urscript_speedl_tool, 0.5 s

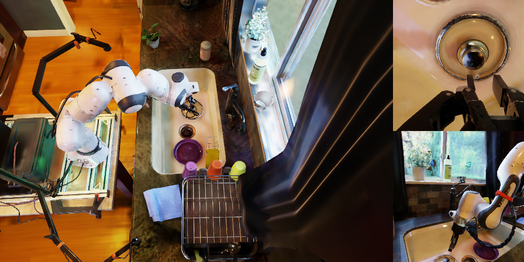R -22 1361 909, 16 97 21, -79 0 61, 29. Camera 1284, 1 89 46, 100 -2 0

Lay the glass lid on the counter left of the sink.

speedl(in_tool([0.001, -0.003, 0.064, 0.01, 0.01, 0.00]), a=5)
rq_move(73)
